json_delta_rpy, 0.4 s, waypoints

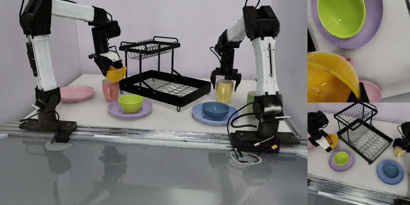R 393 -305 73, 18 -5 -98, 21 98 -1, 95. L 241 236 173, 9 -5 -99, -82 57 -10, 4. Camera -853 -112 498, 92 11 -38, 12 -99 0

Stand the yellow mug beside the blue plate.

{"right": {"position": {"x": 2.2, "y": 1.8, "z": 0.9}, "rotation": {"roll": 0.7, "pitch": 0.0, "yaw": 0.0}, "grip": 0.89}, "left": {"position": {"x": 29.7, "y": 55.5, "z": 10.7}, "rotation": {"roll": -1.4, "pitch": -0.7, "yaw": 16.3}, "grip": 0.00}}
